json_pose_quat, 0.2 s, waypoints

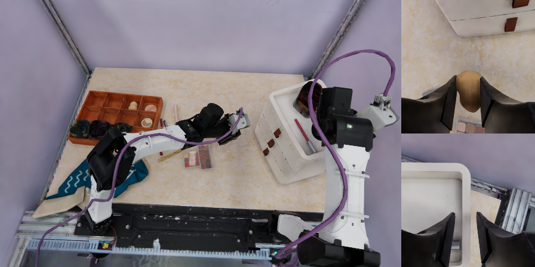R 214 -443 309, 25 -78 -58, -95 -31 1, 32. L 339 -158 123, 33 -81 -49, -94 -28 -18, 29. Camera -107 -40 894, 50 1 -87, 4 -100 1
{"right": {"position": [0.214, -0.443, 0.309], "rotation": [0.272, 0.720, -0.519, 0.372], "gripper": 0.032}, "left": {"position": [0.339, -0.158, 0.123], "rotation": [0.238, 0.662, -0.551, 0.448], "gripper": 0.029}}

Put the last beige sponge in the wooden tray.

{"left": {"position": [0.344, -0.061, 0.137], "rotation": [0.196, 0.740, -0.513, 0.389], "gripper": 0.000}}
